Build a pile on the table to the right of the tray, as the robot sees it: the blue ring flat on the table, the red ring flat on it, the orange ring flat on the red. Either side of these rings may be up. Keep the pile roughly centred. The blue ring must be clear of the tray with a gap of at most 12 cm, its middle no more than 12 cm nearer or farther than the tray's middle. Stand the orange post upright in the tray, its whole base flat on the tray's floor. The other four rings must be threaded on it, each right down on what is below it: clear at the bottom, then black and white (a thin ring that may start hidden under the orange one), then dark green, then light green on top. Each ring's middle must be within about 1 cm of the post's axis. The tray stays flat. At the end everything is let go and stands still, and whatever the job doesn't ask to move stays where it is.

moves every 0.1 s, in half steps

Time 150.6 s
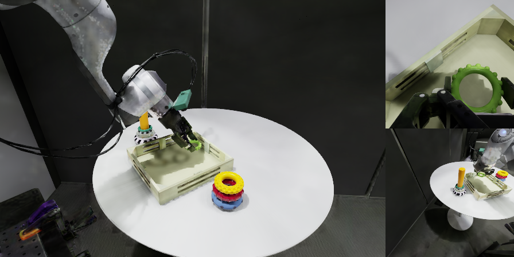C529 R504614423562578493488502401065e420486353

R386378524
R388384525
R391390535
R393394542
R395402553
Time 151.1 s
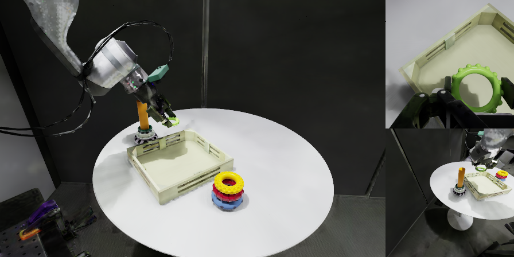C529 R485595431562578493487501401065e409475347

R396408564
R412424565
R428436568
R443448569
R465464553
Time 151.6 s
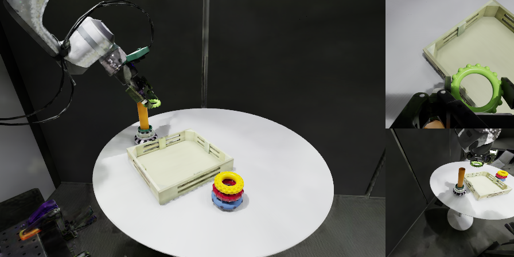C529 R466581442562578493488501401065e401472346

R465468558
R461470565
R453470577
R463480565
R463490565
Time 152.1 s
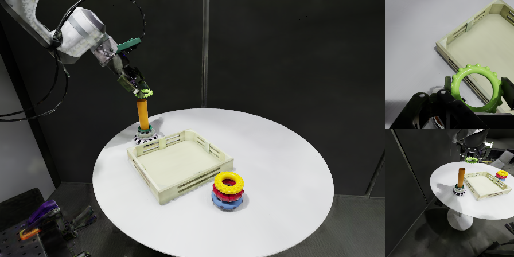C529 R458574451563577493488501401065e399473348

R469498561
R469500561
R479502550
R489514538
R497524527
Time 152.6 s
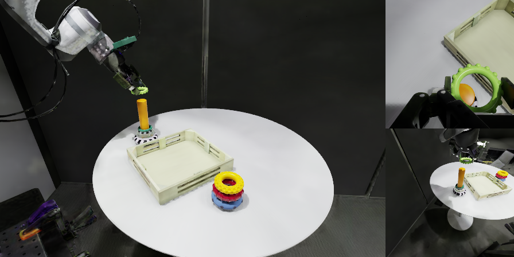C529 R453574457563577493488501401065e398476352

R501530522
R502530520
R501526522503504503490
R503518522505504504490
R502516524506504502490
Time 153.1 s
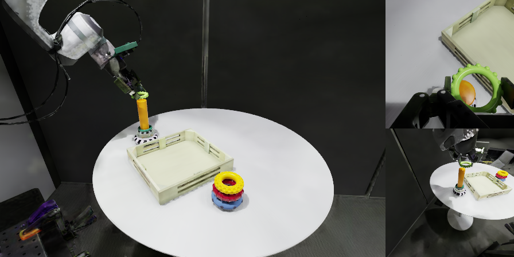C529 R453579456562578491488498401065e399478354

R502518524506504502490
R504518525508504503490
R504514527508504503490
R504510527508502503490
R504506527508502503490
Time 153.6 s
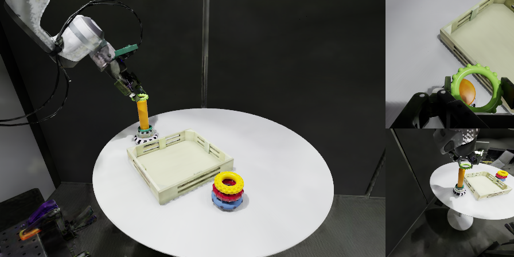C529 R453581456562578490487498401065e399479355

R504504527508502501490
R504504527508502501490
R504504527508502501490
R504504525508502503490
R504504518
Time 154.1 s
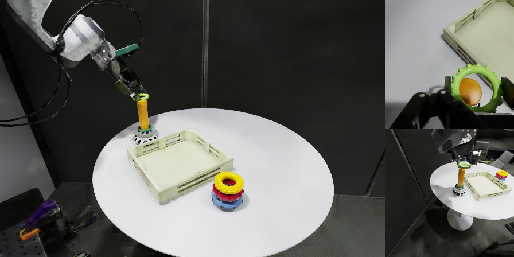C529 R453581458562578492487500401065e399479356

R502504511
R501502504
hold
R496500499
R497500497
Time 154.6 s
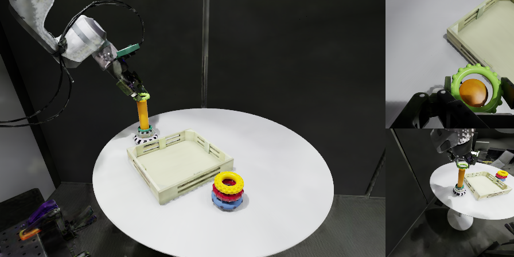C529 R454582460561579493486501401065e400480356

R497500497
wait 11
R499508497
R499518497
R499532497
R499546497
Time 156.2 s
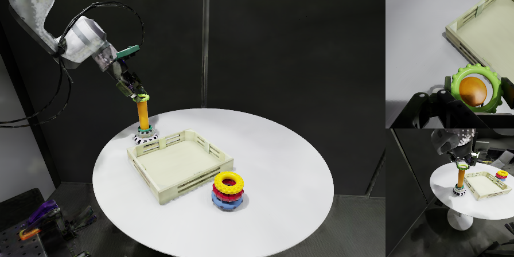C529 R453583459561579492486501401065e400481357

R502558501
R504564501
R506578502
R506590500
R508578503502500494490
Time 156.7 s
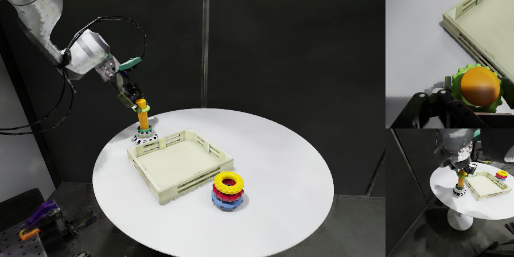C529 R453596458559580491486500401065e401484360

R508574503502500494490
R507566504502500494490
R508558507504498495490
R508544509504498495490
R508538509504498495490
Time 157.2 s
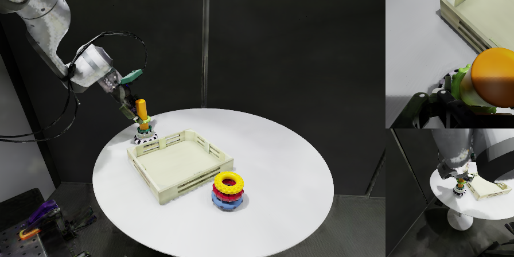C529 R453606457559580491486499401065e402489364

R508532507504500495490
R508530509504500495490
R508528509504500495490
R508528509502500494490
R508526509502500494490
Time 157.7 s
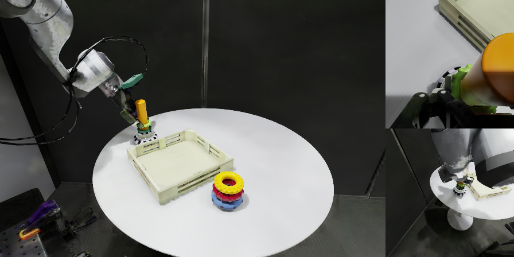C529 R453611457559580491486499401065e402491365

R507526511502498494490
R508524513504498495490
R508518513504498495490
R508512513504500495490
R508508513504500495490
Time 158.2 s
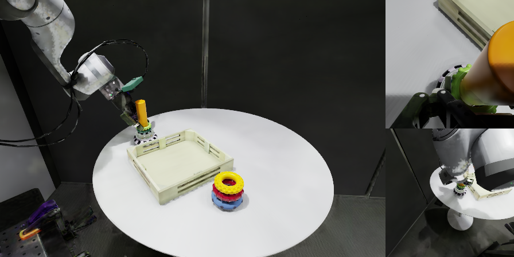C529 R453613456559580491486499401065e402492366

R508506513504500495490
R508506513504500495490
R507508511
R504506508
R502504505
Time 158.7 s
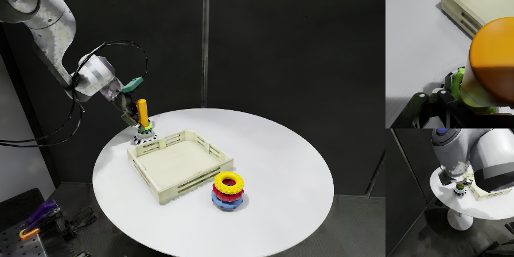C529 R454614458561579492486501401065e403493367

hold
hold
hold
hold
hold
R501498498500500500520
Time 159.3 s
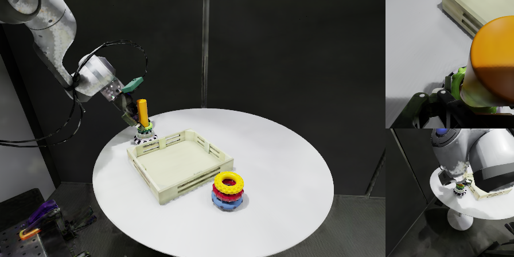C529 R454614458561579493486501401065e403493367

R500498500500500500520
R500500500500500500520
R501500498500500500513
R499500497
hold
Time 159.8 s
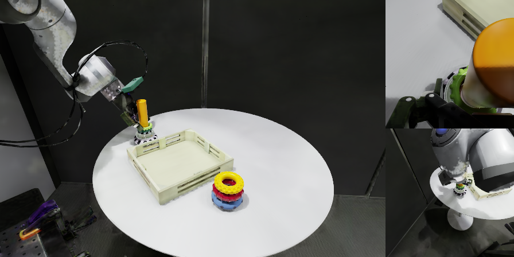C529 R454614458561579493486501401085e403493367

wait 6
R496484499
R496468501
R492450499
R489432501
R489434496
R487442489
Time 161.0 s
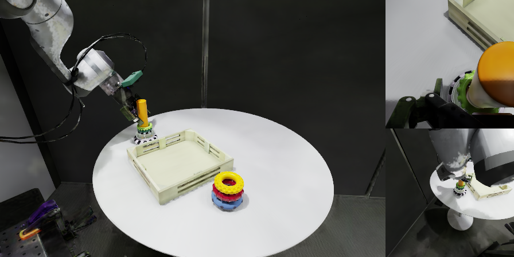C529 R454607461562578495487505401085e402491365

R487462483493500502500
R486478478490500503500
R487488476490500503500
R487490476490502503500
R488490479490502503500
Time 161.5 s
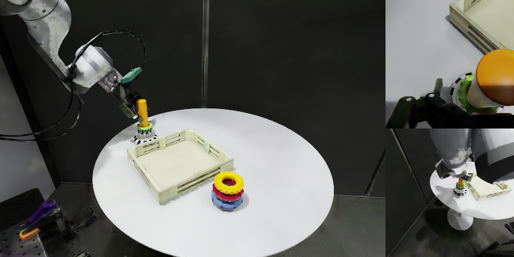C529 R454605461562578495487504401085e402489364

R488488479492502504500
R489488483494500504500
R491490489
R497494490
R499498496
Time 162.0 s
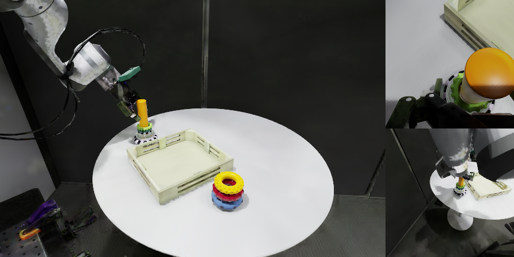C529 R452603459561579493487501401085e401488363

hold
R502504501
R502504501
R503502503
R503502503
R503502503
R501502504
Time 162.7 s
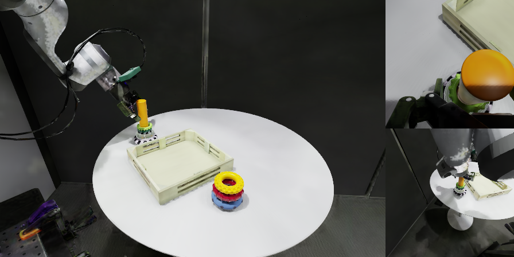C529 R452603458561579492486501401085e401487363

R501502504
R498502506
R499502504
R501502504
R501502504
R501502504
R501502504
R501502504
R501502504500500500460
R501502504500500500460
R501502504500500500460
R501502504500500500460
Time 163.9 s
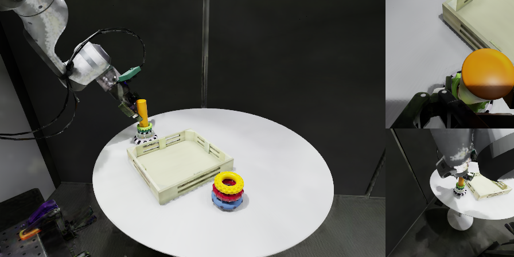C529 R452603458561579492486501401063e401487363

R501502504500500500460
R501502503500500500460
R501504503500500500460
R501504503500500500461
R501504503500500500461
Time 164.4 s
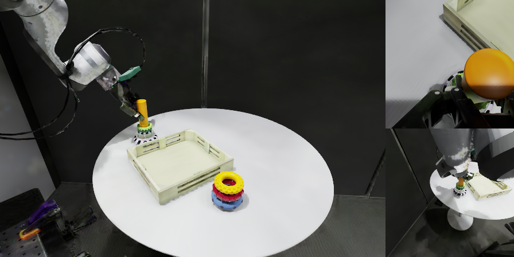C529 R452603458561579493486501401039e401487363

R502504501500500500461
R500504500
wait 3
R503488499
R503472497
R509438492
R515404488
R526366473
R532340456
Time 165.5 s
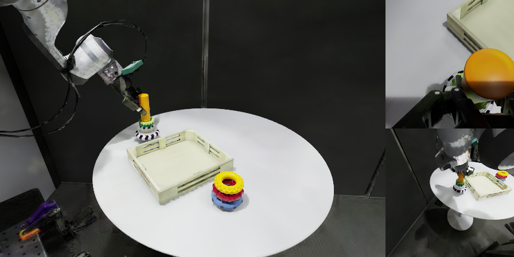C529 R456595460560580494487502401039e402485360

R522368455
R521398431
R520428410
R527442395
R533456386
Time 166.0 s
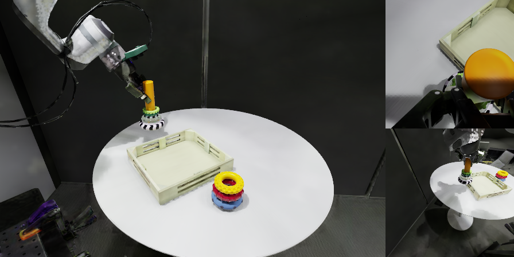C529 R462582453561579493486502401039e402477353

R536464383
R536472383
R536482383
R537490386
R536494388501496496490
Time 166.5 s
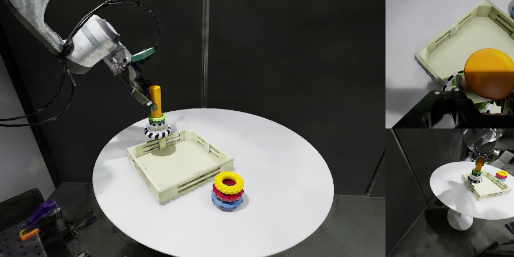C529 R472582435559580491484500401039e403471343

R532510395501496496490
R529524404502496494490
R522530417504496495490
R513538437504498495490
R507538454506498496490
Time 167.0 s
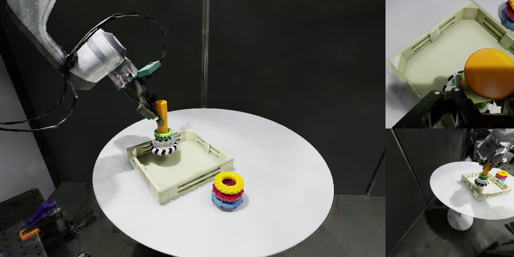C529 R478591422560580491486499401039e404469340

R504536470506500496490
R503526480
R503522484
R505516487
R506512487
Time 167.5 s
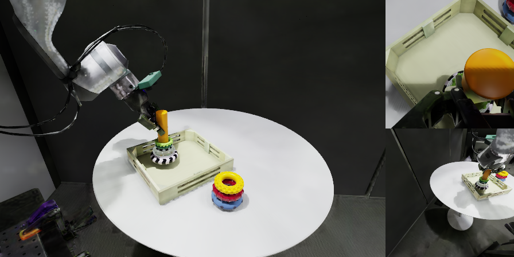C529 R478599420560580491486499401039e406471342

R506508487
R506506489
R505500491
R505498491
R507500492
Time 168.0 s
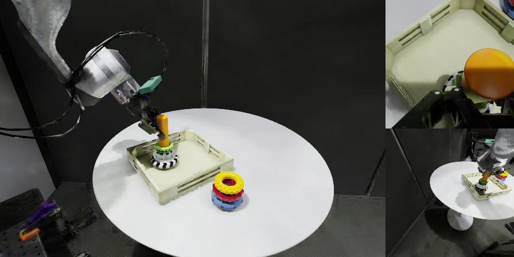C529 R478602419560580491486499401039e407472343

R507498492
R505498491
R505498491
R505498491
R503498491
